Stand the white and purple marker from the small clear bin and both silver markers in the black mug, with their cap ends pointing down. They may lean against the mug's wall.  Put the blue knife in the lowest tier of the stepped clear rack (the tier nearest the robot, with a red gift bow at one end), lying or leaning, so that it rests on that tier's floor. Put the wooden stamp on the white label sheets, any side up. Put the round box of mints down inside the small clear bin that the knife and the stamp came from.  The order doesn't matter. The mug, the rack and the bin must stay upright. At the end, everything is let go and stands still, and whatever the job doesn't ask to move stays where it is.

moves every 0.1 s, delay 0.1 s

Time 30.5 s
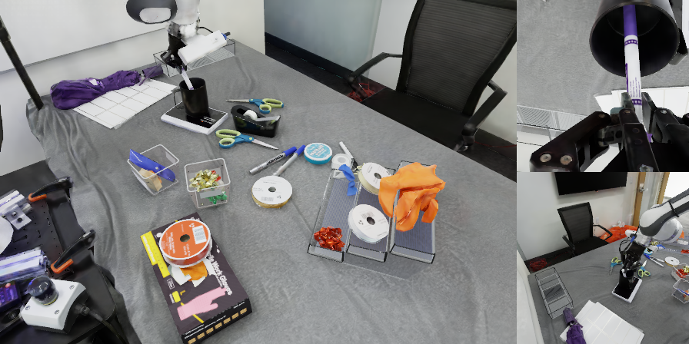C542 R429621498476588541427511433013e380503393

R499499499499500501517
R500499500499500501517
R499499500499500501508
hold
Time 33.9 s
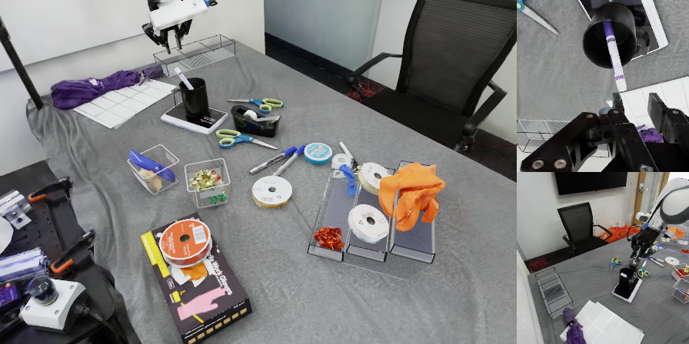C542 R429599485495594534413513452030e366489379

R477499453494525487500
R478502454494525487500
R478505455495525488500
R477508457496524488500
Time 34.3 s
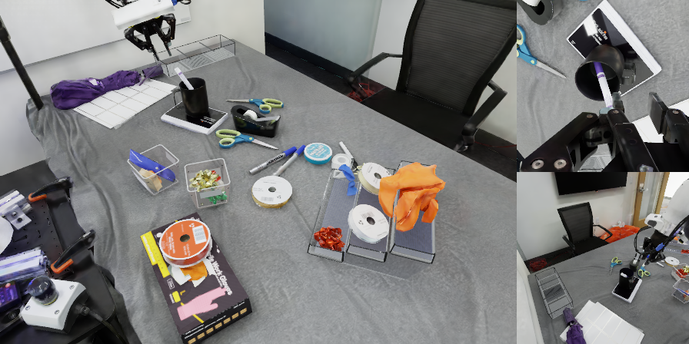C542 R425600472515596522406521474030e357484371

R477510459496524488500
R475513461496523488500
R474515462496523489500
R474517460495523490500
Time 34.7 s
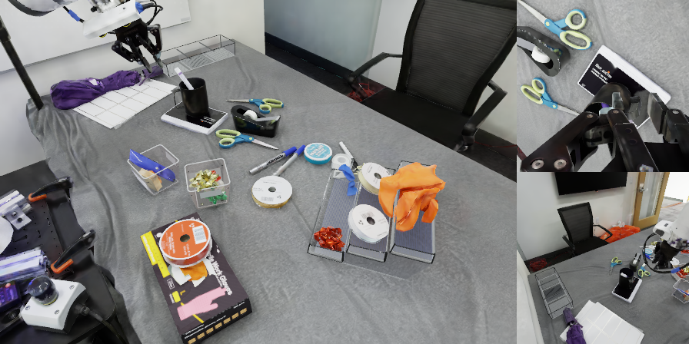C542 R421603461532594510406533497030e353482366

R476518459494524490500
R477520458493524490500
R477522458493523489500
R477525459492523489500
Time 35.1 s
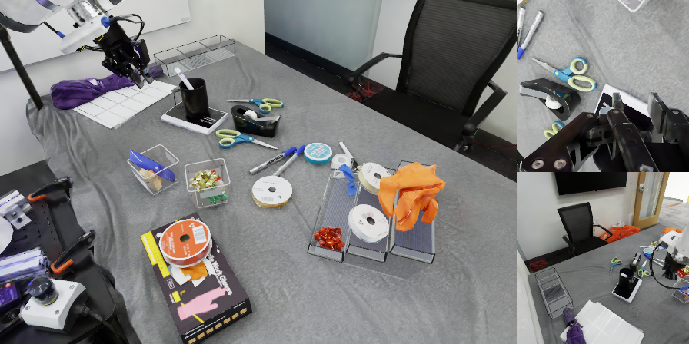C542 R416609450543590493412544518030e351482365

R477528460492523490500
R477532461492523491500
R477535463492522491500
R481528475494515494500
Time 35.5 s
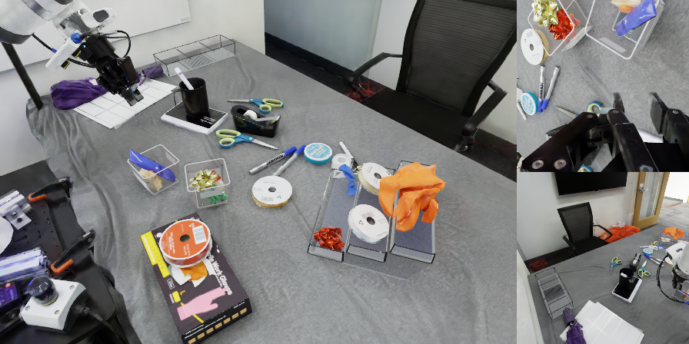C542 R412615437549583474425556536030e351483368

R482528478494513495500
R483525480494512495500
R484524481494512495500
R486520488496508497500
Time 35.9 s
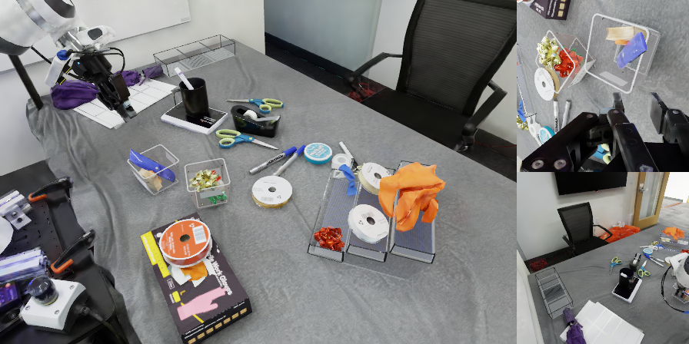C542 R409621429550578462436563544030e353484373

R487518491496507498500
R488516492496506499500
R488515492496505499500
R487515494497505499500
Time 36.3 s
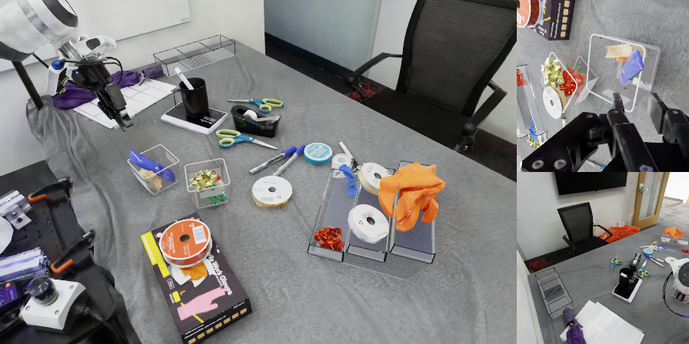C542 R408625425550574455443567548030e355486377

R487514494497504500500
R487514495497504500500
R487513494496504500500
R487513495497503501500
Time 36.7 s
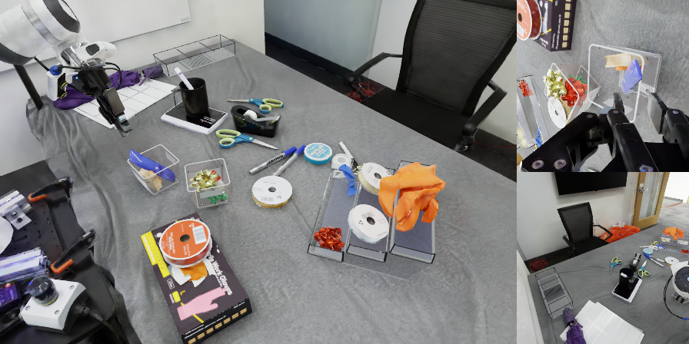C542 R407627423549572452448569550030e357487380

R487511497497502501500
R488509499498501502500
R489507500498500502500
R489506500498500503500
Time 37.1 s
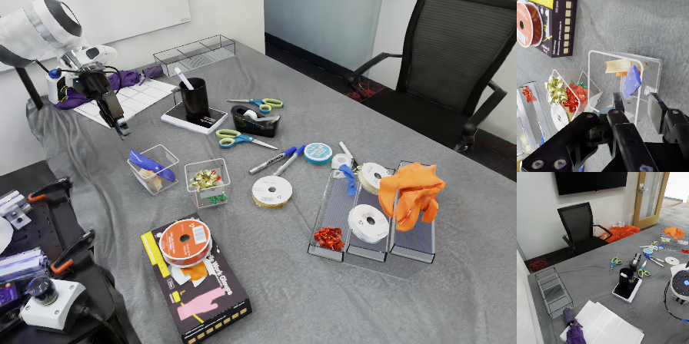C542 R407629422549571450450570551030e358488382

R489506500498499503500
R489506500498499503500
R490506500498500503500
R492504499
R495503499
